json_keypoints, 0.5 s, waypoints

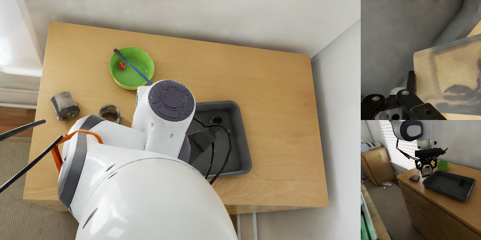R 467 -77 73, 0 0 -100, -76 66 0, 66. Camera 287 4 850, 32 -20 -93, 4 -97 23
{"arm": {"points": [467.5, -77.0, 192.6, 500.1, -105.2, 72.5, 434.8, -48.7, 72.6]}}

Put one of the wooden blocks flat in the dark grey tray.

{"arm": {"points": [502.1, -171.1, 190.5, 508.6, -193.3, 70.5, 495.8, -148.5, 70.5]}}
